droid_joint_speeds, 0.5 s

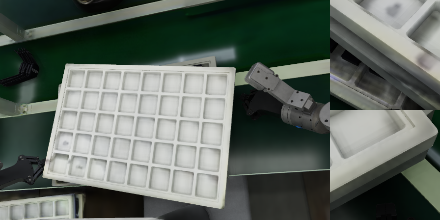R joints 6 78 -54 -101 47 -6 18, 341 -246 62, 47 62 -63, 80 -60 0, 0. L joints 69 62 -26 -99 -33 -18 -46, 218 335 58, 40 -68 -61, -86 -51 2, 0. Camera 126 -213 755, 28 24 -93, -4 -96 -26

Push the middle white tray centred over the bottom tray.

[0.02, -0.02, 0.01, 0.03, 0.00, 0.02, 0.02, 1.00, 0.02, -0.07, -0.03, -0.03, 0.05, 0.00, -0.03, 1.00]
